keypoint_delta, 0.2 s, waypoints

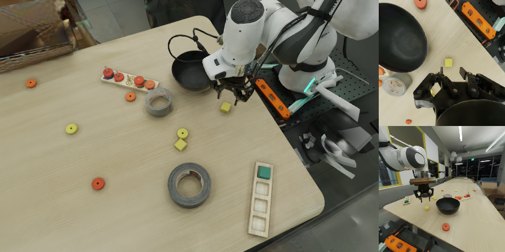R 124 723 472, 1 100 1, 89 0 -45, 53. Camera 795, 0 89 46, 100 0 0

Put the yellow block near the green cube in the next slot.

R500508506503500496496499502
